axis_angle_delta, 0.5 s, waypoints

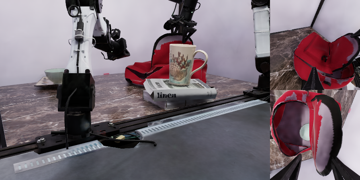R 336 -206 225, 37 4 -93, 92 12 37, 71. L 444 10 150, 31 -89 -34, -77 -44 46, 0. Camera -552 563 269, 83 -49 -25, -51 -86 -1

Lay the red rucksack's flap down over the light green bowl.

right position: -7.6 -0.8 -2.4; rotation: -0.04 1.00 -0.05 7.2; gripper: 7.2
left position: 1.5 -6.0 -1.5; rotation: -0.15 0.98 0.10 18.9
